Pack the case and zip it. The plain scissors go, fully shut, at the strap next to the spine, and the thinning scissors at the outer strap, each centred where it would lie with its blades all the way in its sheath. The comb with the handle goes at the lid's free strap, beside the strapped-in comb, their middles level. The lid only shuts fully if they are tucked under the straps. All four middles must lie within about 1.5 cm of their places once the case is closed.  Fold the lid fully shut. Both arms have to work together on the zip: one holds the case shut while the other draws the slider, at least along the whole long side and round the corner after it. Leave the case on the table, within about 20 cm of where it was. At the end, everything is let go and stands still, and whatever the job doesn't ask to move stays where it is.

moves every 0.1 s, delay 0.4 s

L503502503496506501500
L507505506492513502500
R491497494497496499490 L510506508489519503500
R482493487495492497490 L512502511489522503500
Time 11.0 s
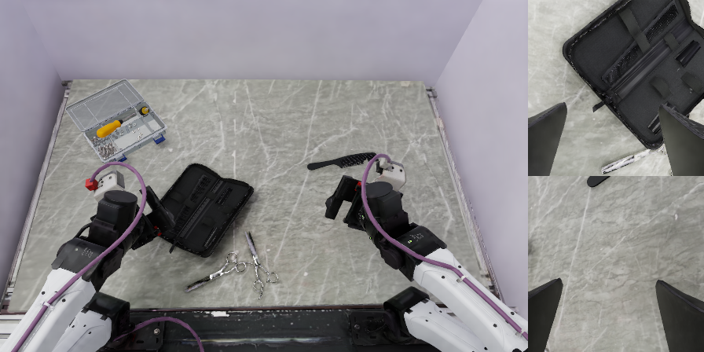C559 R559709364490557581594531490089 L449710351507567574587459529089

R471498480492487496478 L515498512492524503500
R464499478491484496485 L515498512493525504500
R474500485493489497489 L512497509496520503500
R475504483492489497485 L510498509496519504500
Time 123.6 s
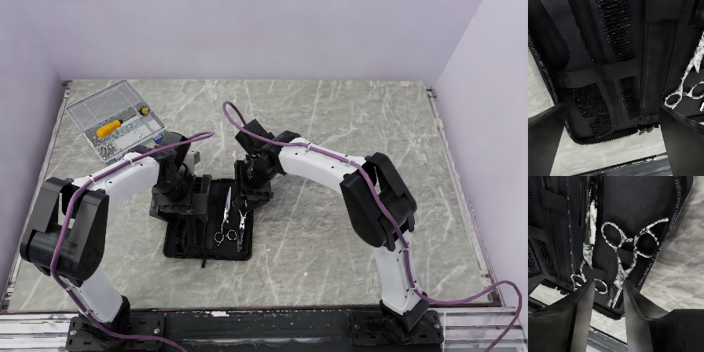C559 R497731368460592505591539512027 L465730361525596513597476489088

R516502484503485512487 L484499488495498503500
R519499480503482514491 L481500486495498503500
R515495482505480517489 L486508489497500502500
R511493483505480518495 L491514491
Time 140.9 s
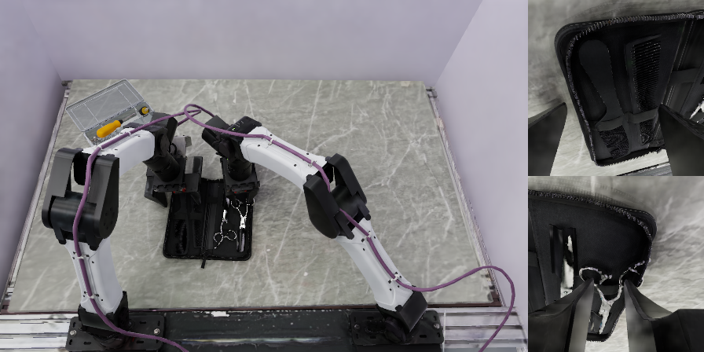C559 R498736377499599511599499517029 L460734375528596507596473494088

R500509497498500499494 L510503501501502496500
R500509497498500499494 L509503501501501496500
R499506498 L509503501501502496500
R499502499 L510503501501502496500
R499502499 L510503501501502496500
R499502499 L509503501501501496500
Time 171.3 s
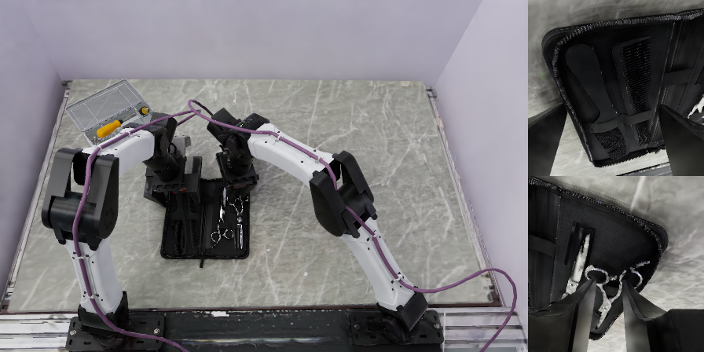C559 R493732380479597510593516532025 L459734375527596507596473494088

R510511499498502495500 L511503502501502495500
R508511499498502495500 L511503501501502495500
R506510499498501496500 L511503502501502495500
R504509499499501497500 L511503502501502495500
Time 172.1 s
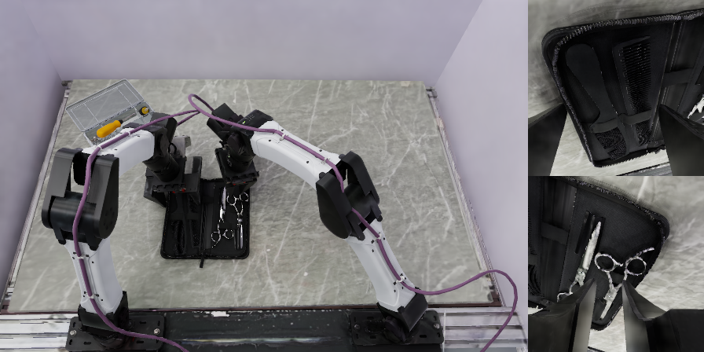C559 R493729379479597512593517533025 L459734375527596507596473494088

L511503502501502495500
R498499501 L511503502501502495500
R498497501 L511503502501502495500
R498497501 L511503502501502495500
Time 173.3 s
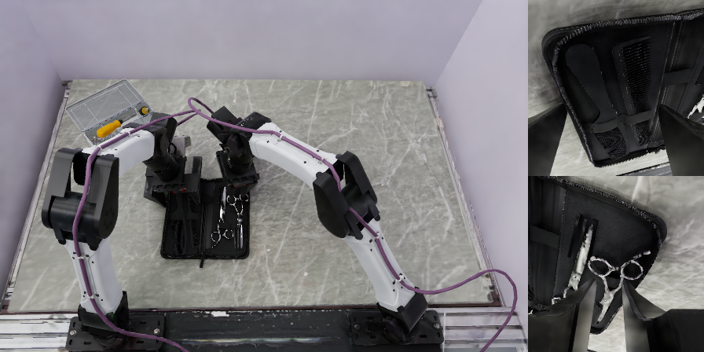C559 R494731379481597511594515532025 L459734375527596507596473494088

R500504504 L511503502501502495500
R503504501 L511503501501502495500
R503503501498499499500 L511503501501502495500
R503505501 L511503501501502495500
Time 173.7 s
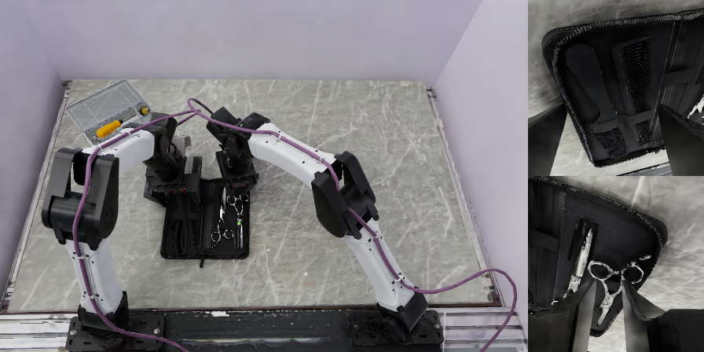C559 R493732380481598511594515532025 L459734375527596507596473494088

R503507500498500498500 L511503501501502495500
R503509500497500498500 L511503501501502495500
R503507500498500498500 L511503502501502495500
R503507500 L511503502501502495500
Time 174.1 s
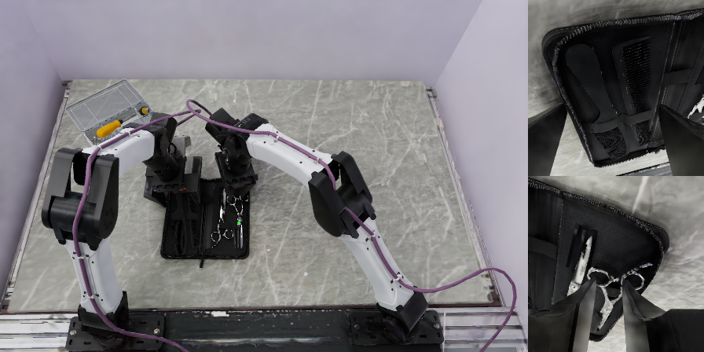C559 R493734380482598510594514532025 L459734375527596507596473494088

R503507500 L511503502501502495500
R503507500 L511503502501502495500
R503507500 L511503502501502495500
R503507500 L511503502501502495500
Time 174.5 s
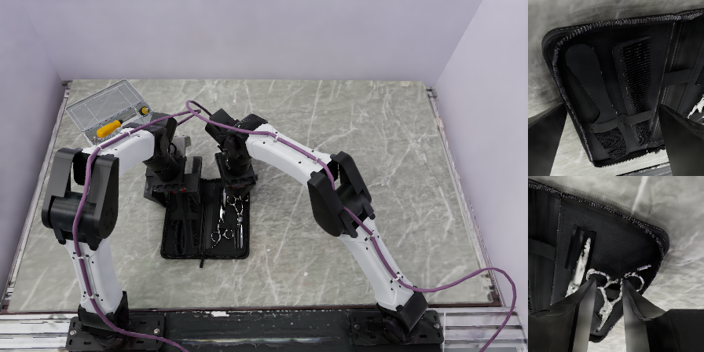C559 R493735380482598510594514532025 L459734375527596507596473494088

R503507500 L511503502501502495500
R503507500 L511503502501502495500
R503507500 L511503502501502495500
R503506500 L511503501501502495500
R503506500 L511503501501502495500
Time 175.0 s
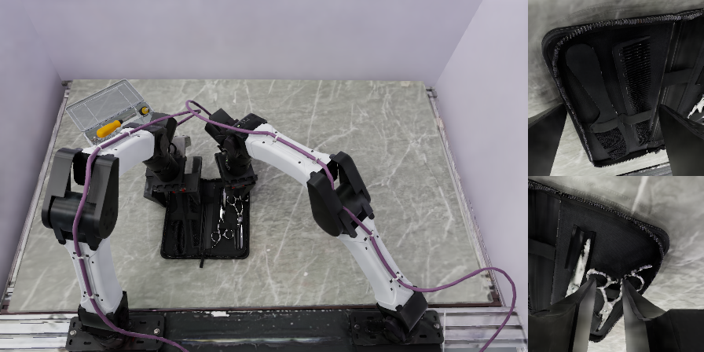C559 R493735380483598509594514532025 L459734375527596507596473494088

R502500501500500500500 L511503501501502495500
R501493502501500501500 L511503502501502495500
R500490503501500502500 L511503502501502495500
R500488503502500502500 L511503502501502495500
R496488501501500503521 L511503502501502495500
R493488500500500503521 L511503501501502495500
R492488500500500503515 L511503501501502495500
R490489498500499503521 L511503502501502495500
R489489496499499503521 L511503502501502495500
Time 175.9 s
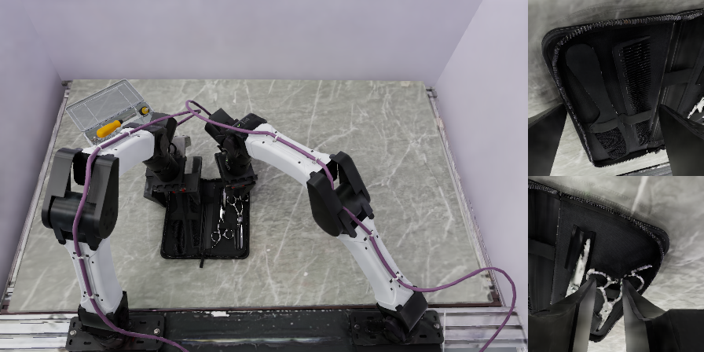C559 R493735380483598509594514532027 L459734375527596507596473494088

R488489495499499503515 L511503502501502495500
R490491495 L511503501501502495500
R492493495 L511503501501502495500
R494493495 L511503501501502495500
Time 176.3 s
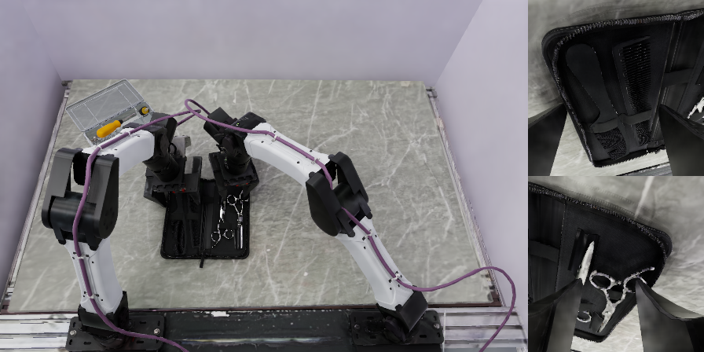C559 R492734380482598509594514532065 L459734375527596507596473494088

R493493495 L511503502501502495500
R494493495 L511503502501502495500
R494493495 L511503502501502495500
R494493495 L511503501501502495500
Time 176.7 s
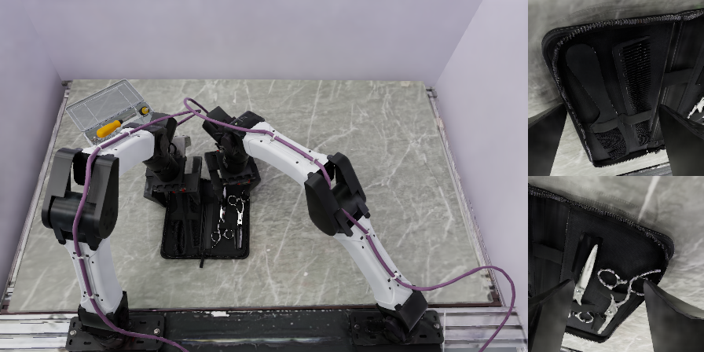C559 R491734381482598509594515531066 L459734375527596507596473494088

R494493495 L511503501501502495500
R494493496 L511503501501502495500
R495493496 L511503502501502495500
R496493498 L511503502501502495500
R498494500 L511503502501502495500
R499494501 L511503502501502495500
R500494502 L511503502501502495500
R500494502 L511503501501502495500
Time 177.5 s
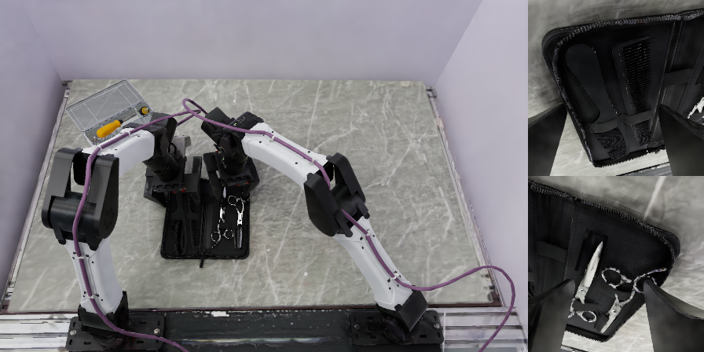C559 R490734380481598508594515532066 L459734375527596507596473494088

R500494502 L511503502501502495500
R500494502 L511503502501502495500
R500495502 L511503502501502495500
R500495502 L511503502501502495500
R500495501 L511503502501502495500
R500495501 L511503502501502495500
R499495501 L511503501501502495500
R500496501 L511503501501502495500
L511503502501502495500
L511503502501502495500
L511503502501502495500
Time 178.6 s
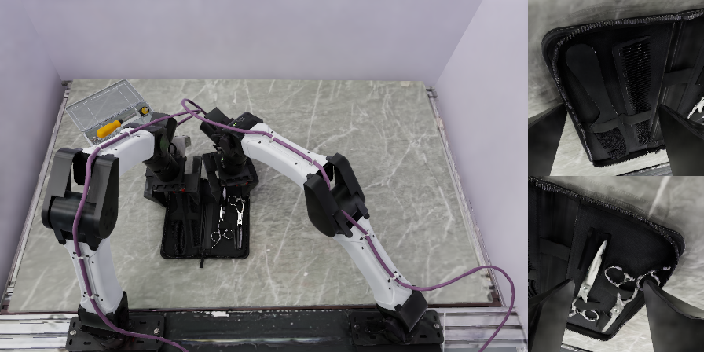C559 R490734379481598508594516532066 L459734375527596507596473494088

L511503501501502495500
R508493498 L511503502501502495500
R516486496499499501500 L511503502501502495500
R522487485498496508460 L511503502501502495500
R524491478497493515460 L511503502501502495500
R525498474497490521460 L511503501501502495500
R518501478498488526473 L511503502501502495500
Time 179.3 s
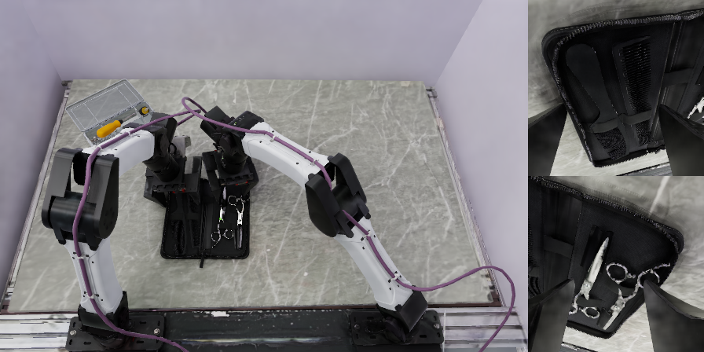C559 R490732379480598508593516532066 L459734375527596507596473494088

R511505480499486529477 L511503502501502495500
R508506479498485529492 L511503502501502495500
R505512482499486526500 L511503501501502495500
R502517486499487523500 L511503502501502495500
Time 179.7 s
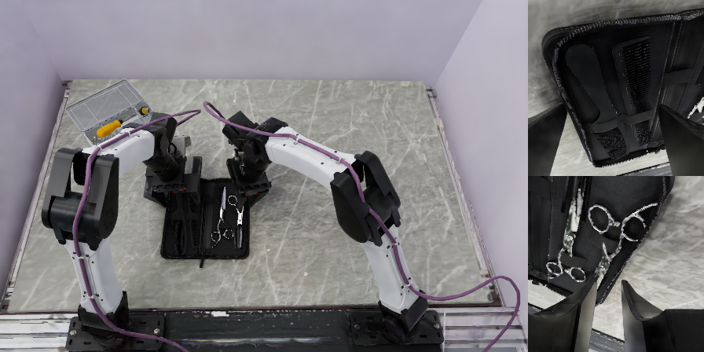C559 R500728369471596502590527534016 L459734375527596507596473494088

R498525493500490517500 L511503502501502495500
R496529498501493512500 L511503502501502495500
R495524501502495508500 L511503502501502495500
R492520501501496505500 L511503501501502495500
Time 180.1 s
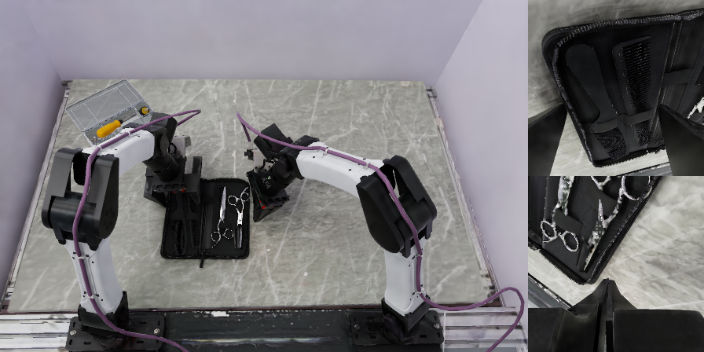C559 R505730361450587494579548539000 L459734375527596507596473494088

R489517500499497503500 L511503501501502495500
R489517496498499502500 L511503502501502495500
R488518493497500501500 L511503502501502495500
R489518490497502500500 L511503502501502495500
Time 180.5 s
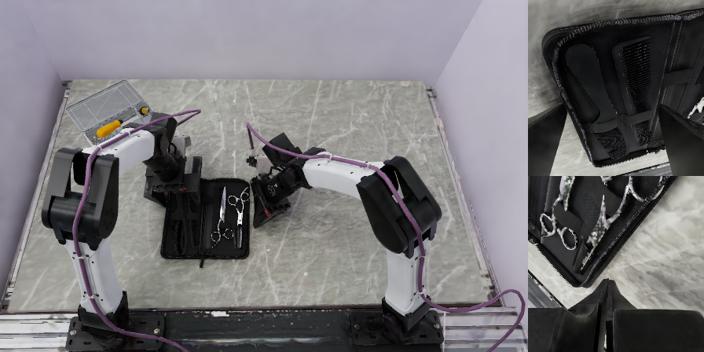C559 R504734360441580493570555544000 L459734375527596507596473494088

R492518486496503499500 L511503501501502495500
R497520486496504499500 L511503502501502495500
R499517488496505498500 L511503502501502495500
R498513491498506499500 L511503501501502495500
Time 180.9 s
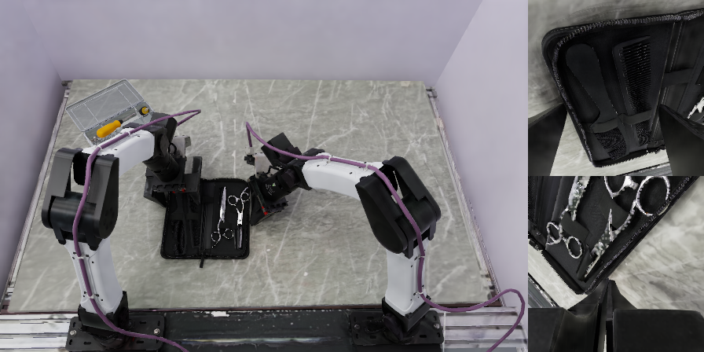C559 R501733361439579495569556546000 L459734375527596507596473494088

R496509493499506500500 L511503501501502495500
R496507495500504500500 L511503502501502495500
R497506498 L511503502501502495500
R498506500 L511503501501502495500
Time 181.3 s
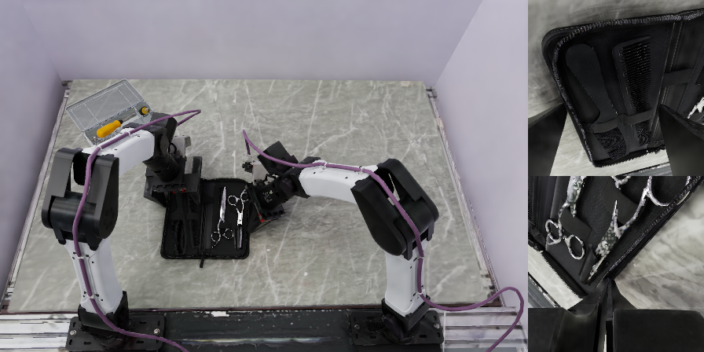C559 R501736356440580494571557541000 L459734375527596507596473494088

R500507500 L511503502501502495500
R500507499 L511503501501502495500
R500507499 L511503502501502495500
R501507498 L511503501501502495500
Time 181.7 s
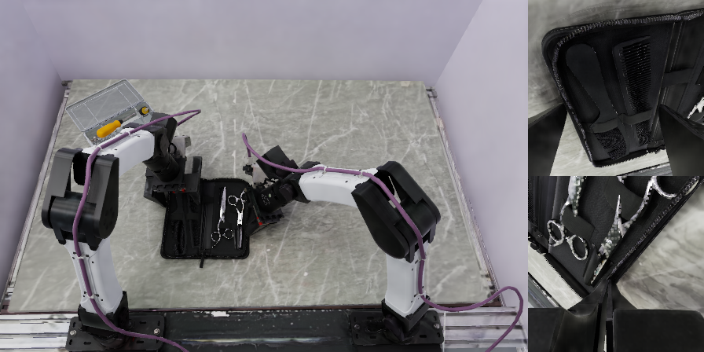C559 R500736355439579496572557539000 L459734375527596507596473494088

R501507498 L511503502501502495500
R502499500500495499500 L511503502501502495500
R503491502500490499500 L511503502501502495500
R510490505500490499500 L511503502501502495500
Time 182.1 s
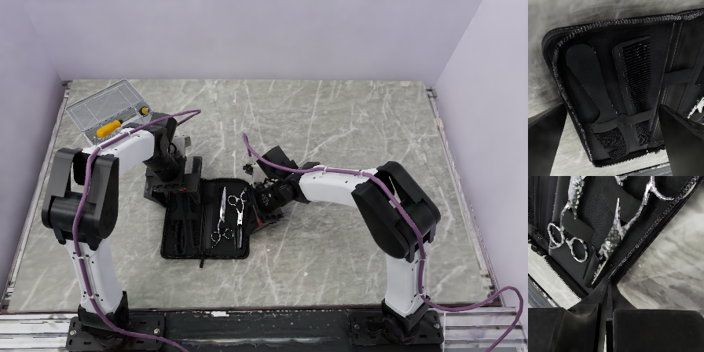C559 R500736356439579497572557538000 L459734375527596507596473494088

R514491508499491499500 L511503502501502495500
R515496505498493499500 L511503501501502495500
R515500506497495500500 L511503502501502495500
R511502507498496501500 L511503502501502495500
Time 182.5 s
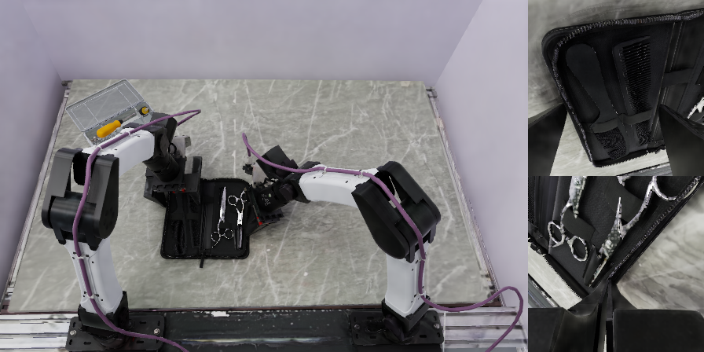C559 R500735356439579495571556542000 L459734375527596507596473494088

R508503507498496501500 L511503502501502495500
R506504506498497501500 L511503501501502495500
R505506505497497501500 L511503501501502495500
R504509504497498501500 L511503501501502495500
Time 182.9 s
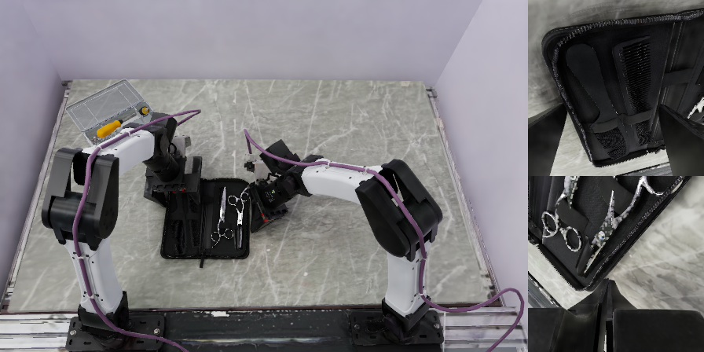C559 R503735357441580493570555544000 L459734375527596507596473494088

R503511505497498501500 L511503502501502495500
R503511505497498501500 L511503501501502495500
R502509505497498501500 L511503501501502495500
R502506504498498501500 L511503501501502495500
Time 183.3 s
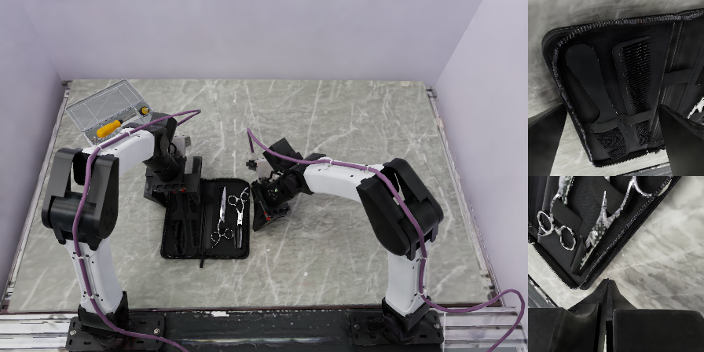C559 R504735358441580493570555546000 L459734375527596507596473494088

R501504504498498502500 L511503501501502495500
R501503504498498502500 L511503502501502495500
R501502504498498502500 L511503502501502495500
R501503504498498502500 L511503501501502495500
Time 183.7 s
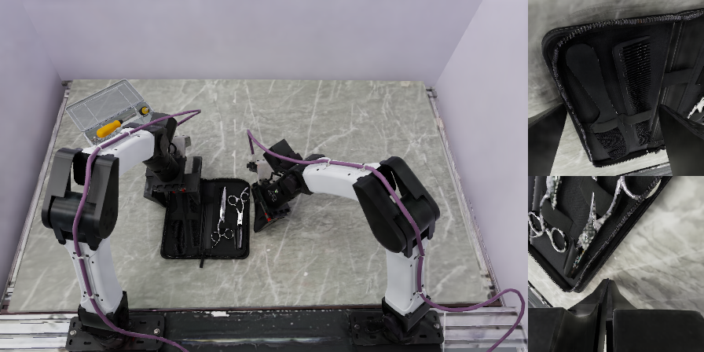C559 R505738358441581492570555545000 L459734375527596507596473494088

R501502504 L511503501501502495500
R500500503 L511503502501502495500
R499499502 L511503502501502495500
L511503502501502495500
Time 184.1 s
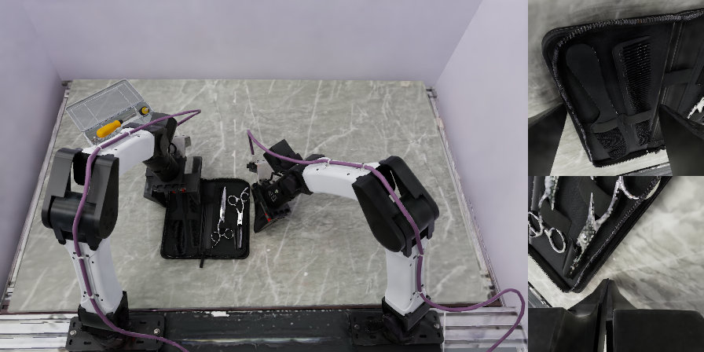C559 R505738359441580491569556545000 L459734375527596507596473494088

L511503501501502495500
R501500498 L511503501501502495500
R501500498 L511503502501502495500
L511503502501502495500
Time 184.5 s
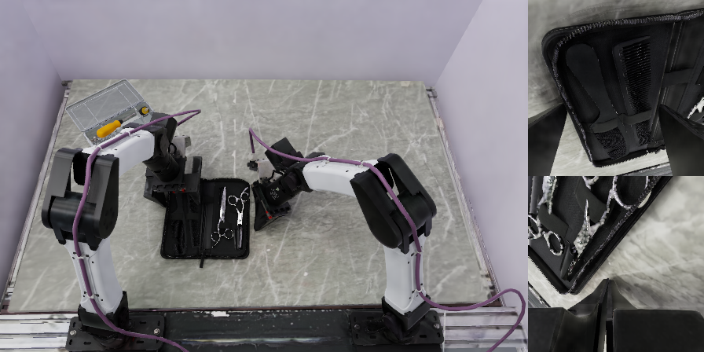C559 R505738360440579491568557546000 L459734375527596507596473494088

L511503501501502495500
L511503502501502495500
L511503502501502495500
R496499500 L511503502501502495500
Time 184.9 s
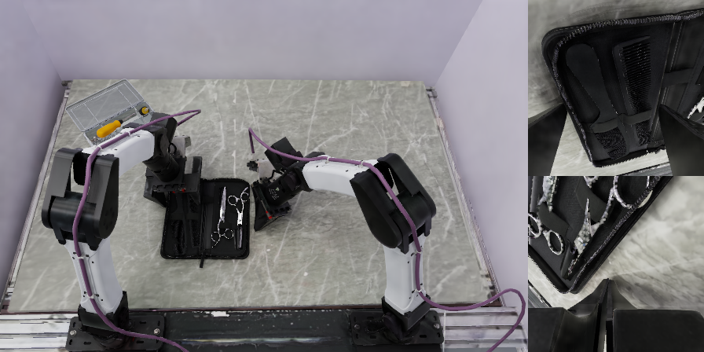C559 R505738359440579490568557545000 L459734375527596507596473494088

R492499499 L511503501501502495500
R488499499 L511503501501502495500
R485499499500501499500 L511503501501502495500
R487501496500503499500 L511503501501502495500
R489501492500505499500 L511503502501502495500
R492502490500506499500 L511503502501502495500
R494502490501508499500 L511503501501502495500
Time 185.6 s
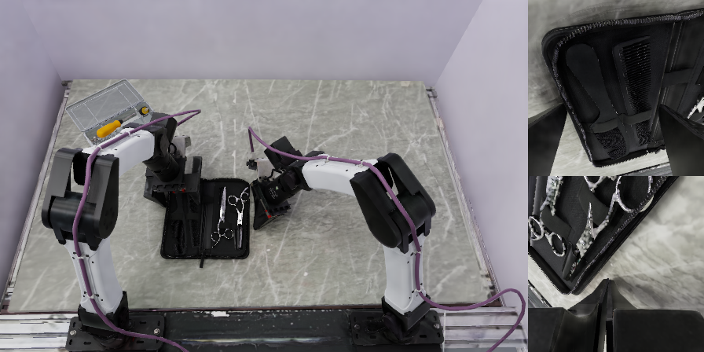C559 R504738360440579490568557546000 L459734375527596507596473494088

R497501492501506499500 L511503501501502495500
R496501490502506499500 L511503502501502495500
R494500488502505499500 L511503501501502495500
R494500489502504499500 L511503502501502495500
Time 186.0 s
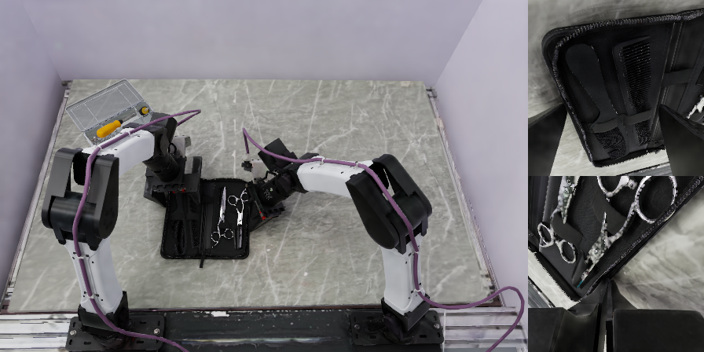C559 R501738359439579491569558542000 L459734375527596507596473494088

R493499487502504500500 L511503502501502495500
R492498487502505500500 L511503501501502495500
R492498487502504501500 L511503501501502495500
R492498488502502501500 L511503502501502495500
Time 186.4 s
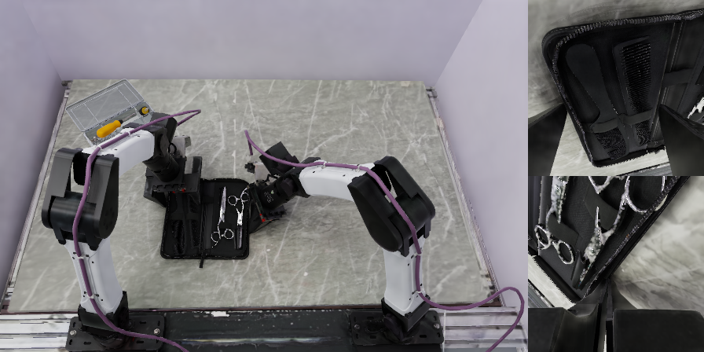C559 R502739357440580494572557539000 L459734375527596507596473494088

R493498491 L511503502501502495500
R493498493 L511503501501502495500
R493498493 L511503502501502495500
R493498493 L511503501501502495500
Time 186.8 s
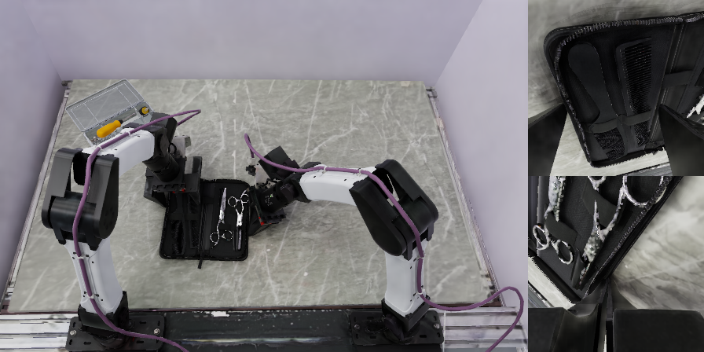C559 R501739356440580496574557536000 L459734375527596507596473494088

R493498493 L511503502501502495500
R493498493 L511503502501502495500
R493498494 L511503502501502495500
R494498494 L511503502501502495500
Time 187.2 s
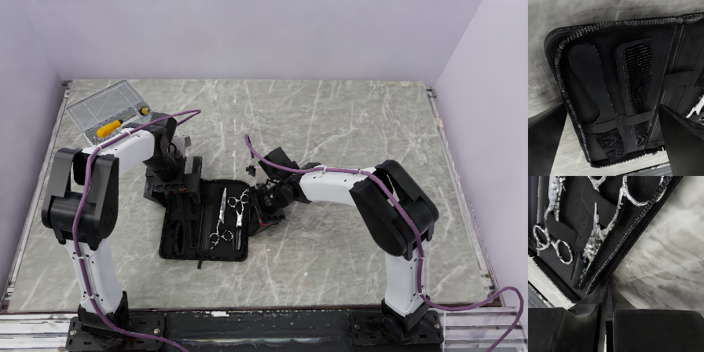C559 R501739356440580497574557536000 L459734375527596507596473494088

R494498494 L511503502501502495500
R492498491 L511503502501502495500
R491498488501501501500 L511503502501502495500
R490497485 L511503502501502495500
R489497483 L511503501501502495500
R490497487 L511503502501502495500
R492498492 L511503501501501495500
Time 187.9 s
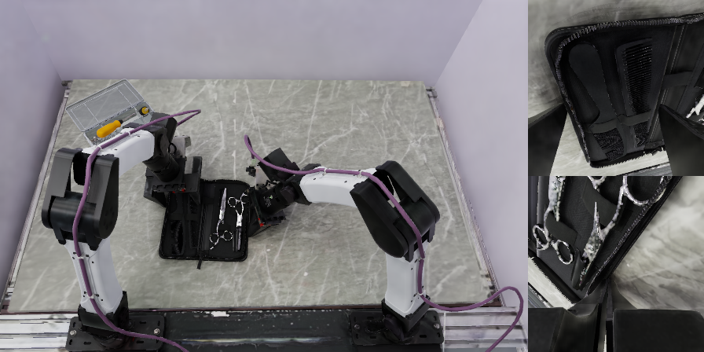C559 R501739356441580498575556536000 L459734375527596507596473494088

R494497496502501502500 L505497498501503496500
R494498497502501503500 L499492494501505497500
R494498497502501503500 L495483488501505499500
R494497497502500502500 L492475481501505502500
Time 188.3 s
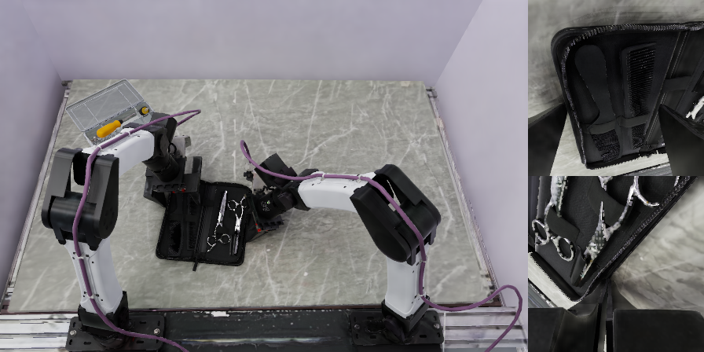C559 R500739352441581497575556535000 L459734375527596507596473494088

R495497497 L490474472501503503500
R496497499 L491474468502502504500
R500498501 L491479469502501505500
R501498502 L493486473502501505500
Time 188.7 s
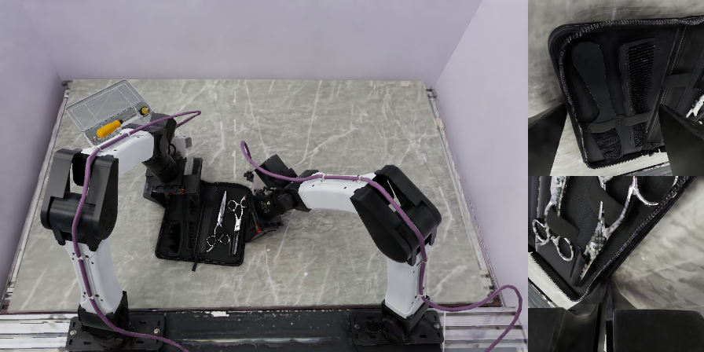C559 R499739352441580498575556534000 L459734374528596507596473491088

R502498503 L495491479501500504500
R502498503 L497493482501500503500
R502498503 L499493486502500503500
R502498502 L500492489503500503500
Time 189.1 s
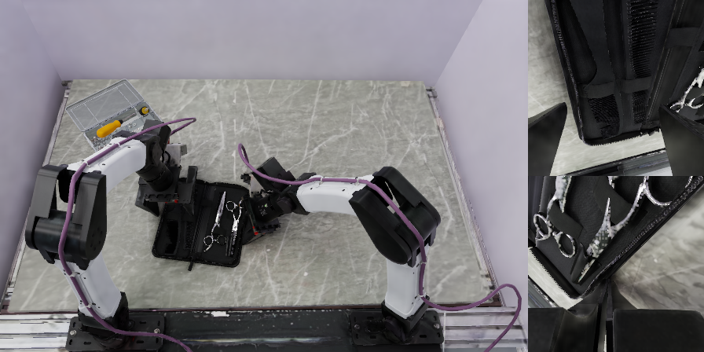C559 R498739350439580498574557536000 L456729364526596507596475489088

R502499502 L501491491503500502500
L501491493504500502500
L501492494504499502500
L501492495504499502500
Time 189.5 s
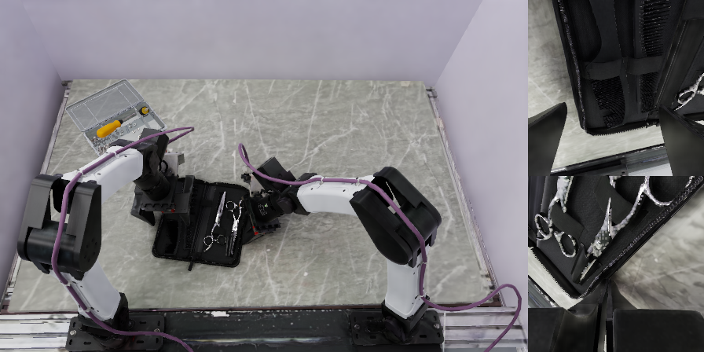C559 R498738351439579498574557536000 L455730358524597504597477489088

L501492499504499501500
L502491502504499501500
L502492504504499501500
L502492503504499501500
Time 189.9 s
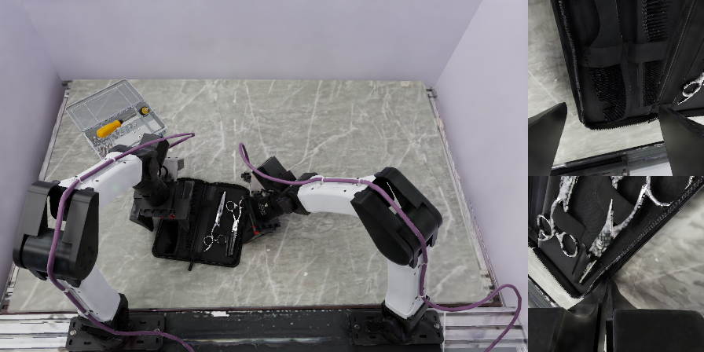C559 R498738351439579499574557536000 L454730355523597504597478489088

L501492503504500501500
L502492503503500501500
L501495502
L500498501
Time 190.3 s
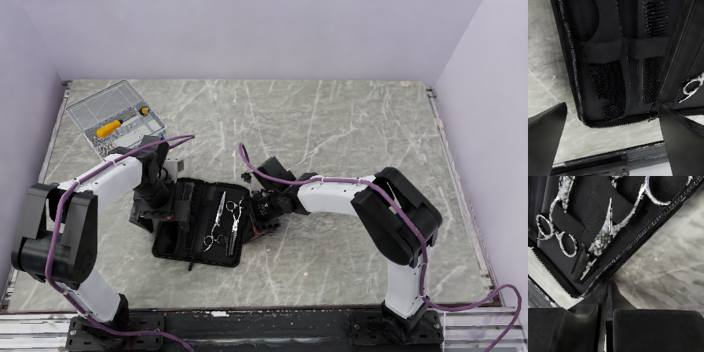C559 R498738351440580499574557536000 L454730355522597505597478489088

hold
hold
hold
hold
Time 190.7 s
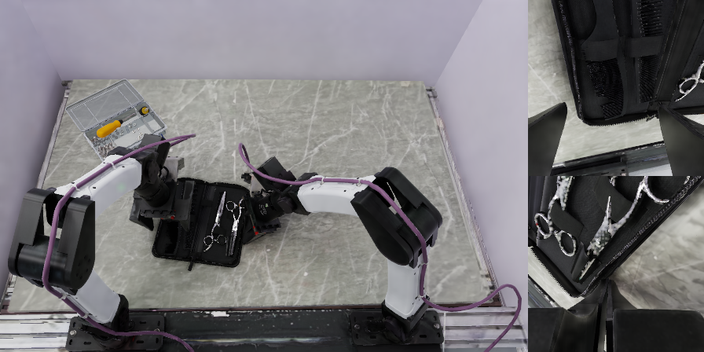C559 R498738350440580498574557536000 L455728355522597508597479489088

hold
hold
hold
hold
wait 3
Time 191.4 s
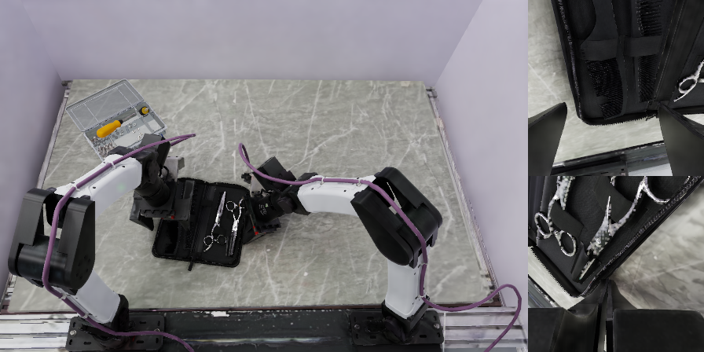C559 R498738350440580498574557536000 L455728355522597508597479489088

R499501500 L497506503500503500500
R499503500 L494511505500505500500
R499503500 L493513506500505500500
R500504501 L495515506501504500500
R500504501 L497514506502503499500
R500505501 L499514505502502499500
R499505500 L499514502
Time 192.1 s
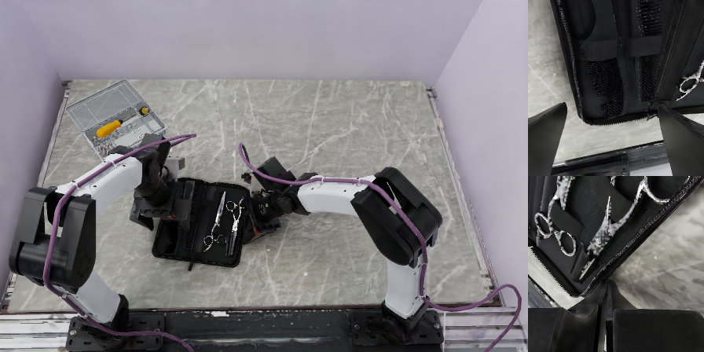C559 R498738350440580498574557536000 L455729355521597506597479487088

R499505500 L499516499
R500505501 L499516497
R500505501 L499516497
R500505501 L500516496
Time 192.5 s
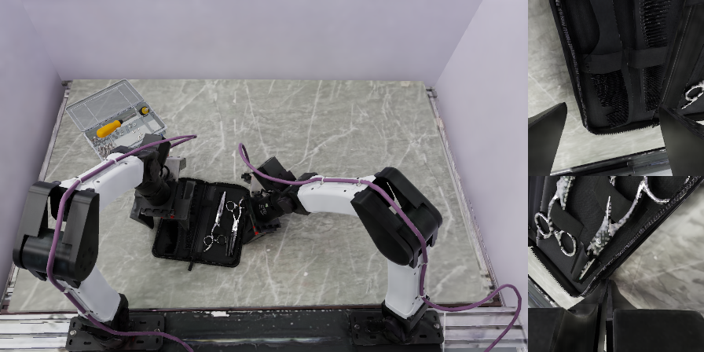C559 R498738350440580498574557536000 L454731357522597507597480485088

R500506499 L500513497
R501506499 L500511496
R501505498 L499509496
R502505498 L499509496
